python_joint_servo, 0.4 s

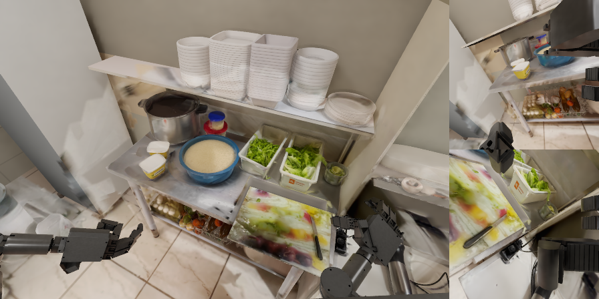R joints -107 91 -131 86 70 97 133, 423 -457 235, 72 15 -68, -16 99 5, 123, tips -60 -29 152, -102 -168 146, -79 -190 142, -6 -90 64. L joints -89 -73 -125 74 -69 -108 4, 437 390 193, 80 33 -50, 32 -94 -11, 129, tips -62 47 147, -95 192 126, -74 219 119, -11 105 32. Torso joints 353. Base. Head 0 43. Camera 54 -2 898, 75 -3 -67, -4 -100 0
right.servo_j([-1.860, 1.581, -2.294, 1.504, 1.229, 1.701, 2.326])
right.gripper.move(0.123)
right.move_thumb(-0.060, -0.029, 0.152)
right.move_index(-0.102, -0.168, 0.146)
right.move_middle(-0.079, -0.190, 0.142)
right.move_ring(-0.006, -0.090, 0.064)
left.servo_j([-1.549, -1.273, -2.175, 1.293, -1.211, -1.886, 0.065])
left.gripper.move(0.129)
left.move_thumb(-0.062, 0.047, 0.147)
left.move_index(-0.095, 0.192, 0.126)
left.move_middle(-0.074, 0.219, 0.119)
left.move_ring(-0.011, 0.105, 0.032)
torso.move(0.353)
base.move(0.000, 0.000, 0.000)
head.move(0.000, 0.749)

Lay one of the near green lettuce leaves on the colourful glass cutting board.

right.move_thumb(-0.060, -0.028, 0.152)
base.move(0.020, -0.004, 0.031)
